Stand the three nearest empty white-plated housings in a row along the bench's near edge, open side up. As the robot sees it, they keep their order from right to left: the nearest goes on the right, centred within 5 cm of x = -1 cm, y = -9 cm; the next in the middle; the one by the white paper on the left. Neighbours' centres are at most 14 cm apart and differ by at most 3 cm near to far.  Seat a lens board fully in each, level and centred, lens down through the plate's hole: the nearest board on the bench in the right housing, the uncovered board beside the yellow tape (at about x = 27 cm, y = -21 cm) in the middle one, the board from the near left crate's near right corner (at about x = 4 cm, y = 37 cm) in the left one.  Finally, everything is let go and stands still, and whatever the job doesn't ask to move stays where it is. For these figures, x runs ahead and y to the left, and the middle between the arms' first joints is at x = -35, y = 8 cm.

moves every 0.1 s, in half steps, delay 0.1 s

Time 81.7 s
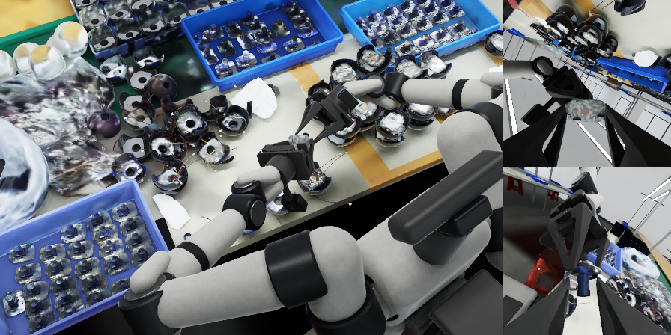C559 R529765428433516427429457556035e624723420 L528764426543535583415546525049e468710319

R521518538 L494498491490494500490
R530522557503500497500 L493498487484492502490
R535520564509500496500 L493506487478488501490
R537514561513500493500 L491516490474484502490
R540508565516500490500 L494526491470482503490
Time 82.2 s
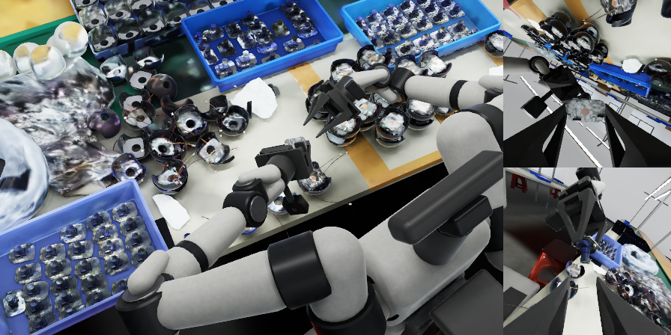C559 R535769438435520427427457553035e622727421 L526766425536546581413549511049e468707318

R542504566520500489500 L497528495467482501490
R524496544515500492500 L497528497467482501490
R508494519506500499500 L500524500469482501490
R503498505 L497522503469482501490
L497526503469482501490
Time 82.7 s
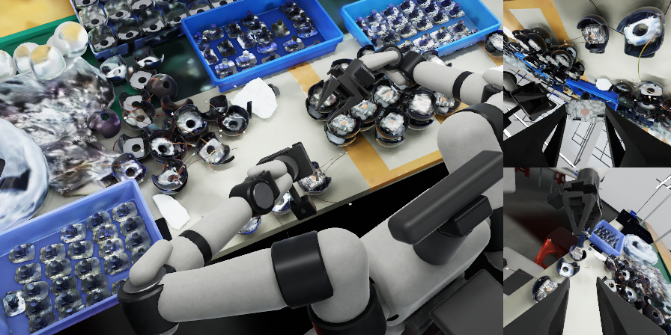C559 R541770447436530429425456549035e620726422 L524774423522569569414546481049e468706321

R503500503e495490503 L493528504468482503490
R503500503e495488503 L492528502468482503490
R501498506 L495524503469482501490
R497494505 L494526501469482501490
L494528501467482501490
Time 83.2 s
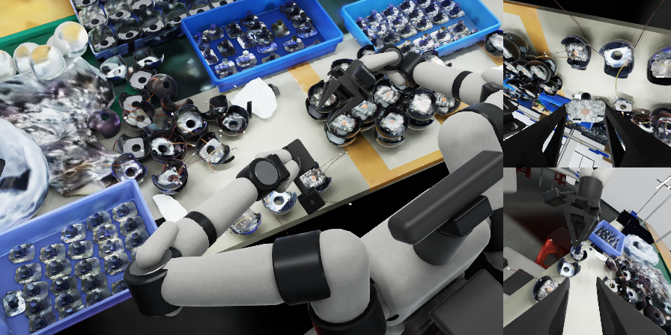C559 R541770447436530429425456549035e620725422 L522783422509588546420534451049e469708330

L496528501467480501490
L497526503469480501490
L499528502469480501490
L497532503467480501490
L497532503467480501490
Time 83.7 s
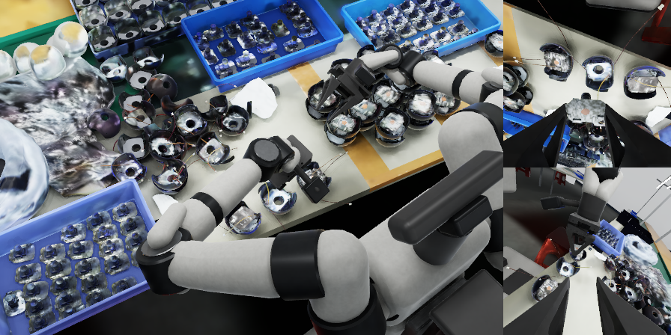C559 R541770447436530429425456549035e620725422 L520790421502598522428517432049e472711338

L501536504473484500490
L503538503481488498490
L502534501485490499490
L500524502487492499490
L503518503496494499490
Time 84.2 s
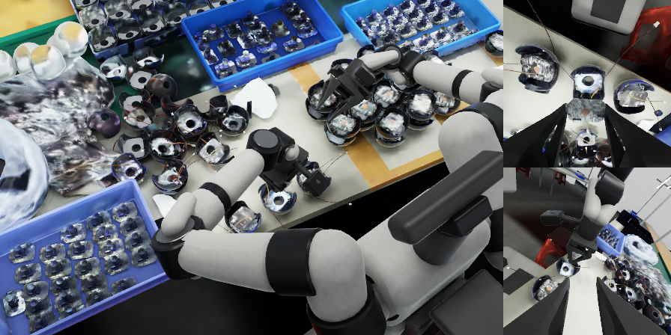C559 R541770447436530429425456549035e619725422 L519799421500600501437500422049e476717345

L503516503
L503516503
Re495490503 L501516504
Re495490503 L502516501
L505514503
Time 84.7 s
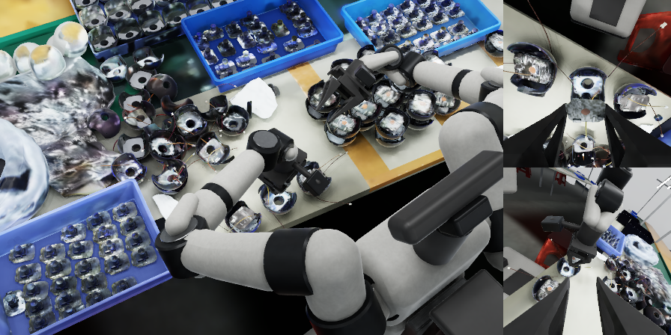C559 R541770447437530429424456549035e619724422 L519802421500600500439500421049e477719346

R499496504 L503514503
L501512504
L503508503
L505504503
L505502503
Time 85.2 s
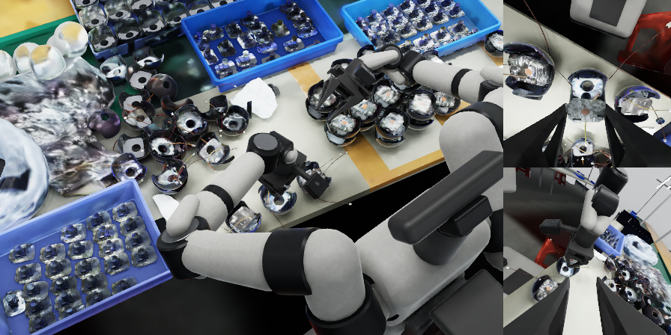C559 R541769448436530429425456549035e619724422 L519804421500600500439500421049e477720346

L503502503
L503502503
L503502503
hold
hold
